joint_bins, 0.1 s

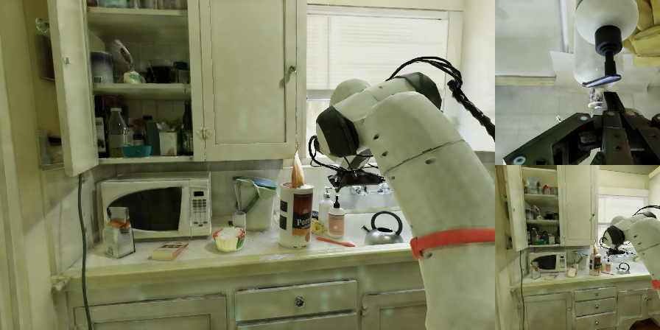R joints 2 30 -47 -95 61 149 -53, 647 -484 207, 60 -28 -74, 42 91 -1, 1. Camera -81 411 431, 85 -52 -10, -52 -85 -1

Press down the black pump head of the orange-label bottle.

127 128 129 128 129 129 127 0
